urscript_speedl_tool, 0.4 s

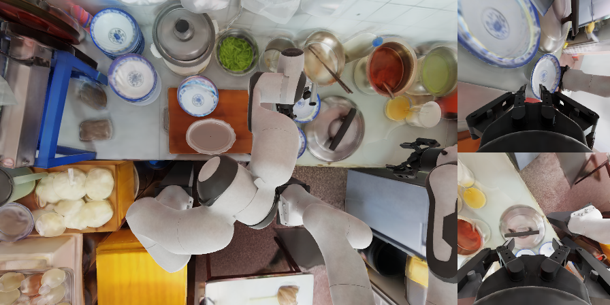R 691 619 -81, 0 100 -1, -59 -1 -80, 85. L 382 880 62, 26 75 -60, 31 -66 -69, 29. Camera 969, 14 99 -9, 99 -14 0

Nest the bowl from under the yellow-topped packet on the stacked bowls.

speedl(in_tool([0.000, 0.000, 0.000, 0.00, 0.00, 0.00]), a=5) # right
rq_move(0) # right
speedl(in_tool([0.000, -0.004, 0.073, 0.00, 0.00, 0.00]), a=5) # left
rq_move(168) # left
